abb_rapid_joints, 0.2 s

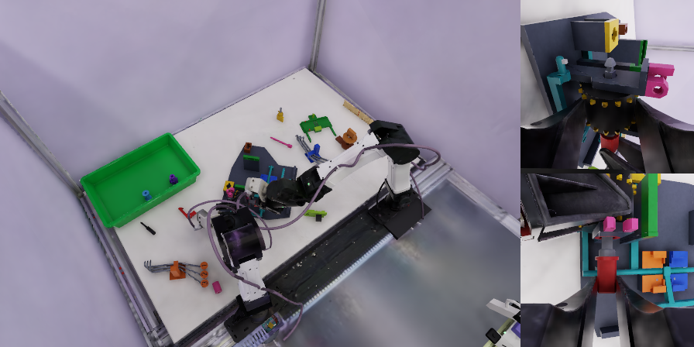R joints 66 109 69 -6 28 7, 256 88 73, 66 37 -65, 64 -73 23, 20. L joints -16 101 9 76 13 -80, 312 145 66, 84 -46 -28, 19 -22 96, 56. Camera -167 411 1055, 45 -33 -83, -60 -80 0
T_ROB_R: MoveAbsJ [65.8,108.7,68.6,-6.2,28.1,7.0], vmax, fine, tool0;
T_ROB_R: g_MoveTo 19.9;
T_ROB_L: MoveAbsJ [-15.5,101.3,8.9,76.3,12.7,-80.0], vmax, fine, tool0;
T_ROB_L: g_MoveTo 55.7;

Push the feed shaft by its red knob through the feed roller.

T_ROB_R: MoveAbsJ [65.7,108.4,69.8,-9.4,26.7,6.8], vmax, fine, tool0;
T_ROB_R: g_MoveTo 0.0;
T_ROB_L: MoveAbsJ [-15.5,101.3,8.9,76.4,12.7,-80.0], vmax, fine, tool0;
T_ROB_L: g_MoveTo 15.2;
